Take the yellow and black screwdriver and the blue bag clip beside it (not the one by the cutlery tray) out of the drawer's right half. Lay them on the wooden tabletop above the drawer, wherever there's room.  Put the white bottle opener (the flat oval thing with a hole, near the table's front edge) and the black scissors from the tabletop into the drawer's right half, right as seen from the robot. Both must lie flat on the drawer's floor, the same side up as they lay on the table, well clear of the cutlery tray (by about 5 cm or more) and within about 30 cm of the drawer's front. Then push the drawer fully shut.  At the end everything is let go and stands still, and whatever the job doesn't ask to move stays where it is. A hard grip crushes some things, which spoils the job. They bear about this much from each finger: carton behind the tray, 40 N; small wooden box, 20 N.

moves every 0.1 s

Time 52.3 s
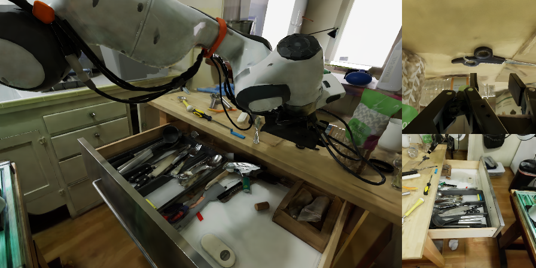C528 R587567388547573550427499569042e442502334

R507502500502501498500
R504502500
R502500500
hold
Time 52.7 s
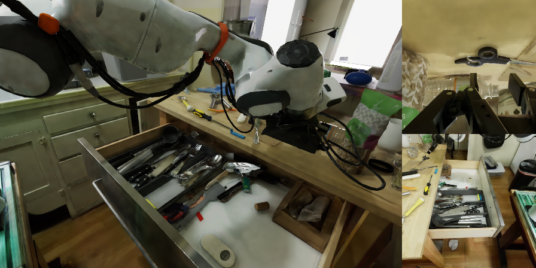C528 R588568388548571551428499569042e443504334

R500498501
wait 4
R498501500
hold
hold
R500506502
R502511504
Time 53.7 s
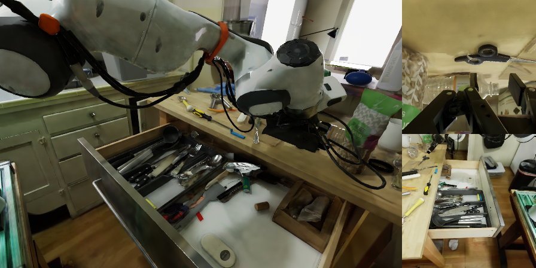C528 R588568388548571551428499569042e443505334

R507524508
R513535511
R515536510
R516534509
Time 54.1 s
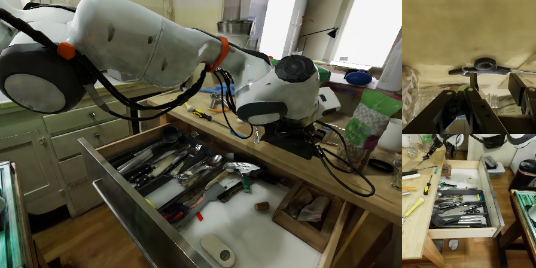C528 R590576392548571552428498569042e444513337

R514525505
R512516501
R509508498
R506505495
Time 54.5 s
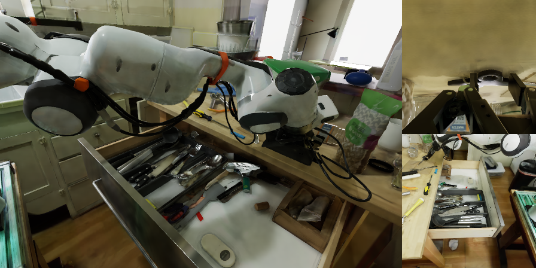C528 R593580394548570553427499568042e445524342

R503505494
R501505494
R500505494497501501460
R500505495497500502460
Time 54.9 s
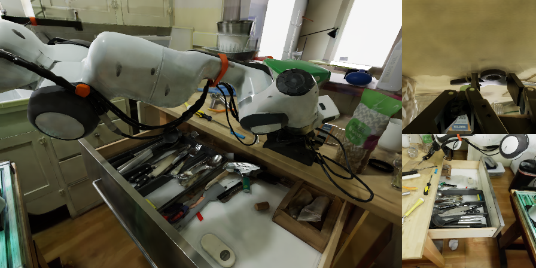C528 R593580394549570552427500568036e445526343

R500505496498500502460e499509503
R499505498499501502469e500507502
R500505499500501500469e500502500
R499505498501500500469
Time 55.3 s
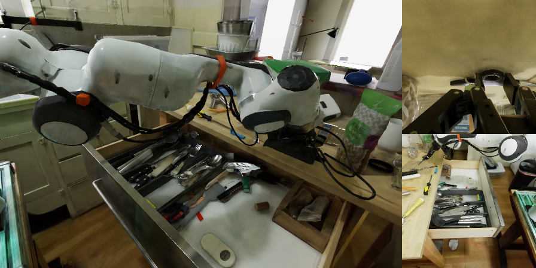C528 R593580393548571551428500569031e445529344

R498501497
R497498496
R494488493
R490478490
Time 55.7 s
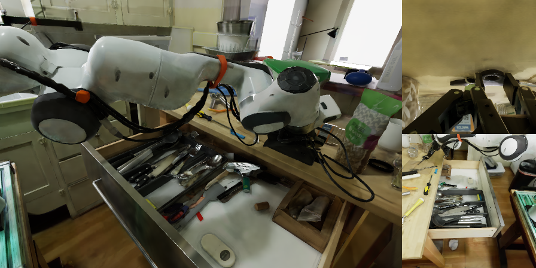C528 R594580393549571551428499570031e445527343

R487468487
R484459486
R484459490
R483464494
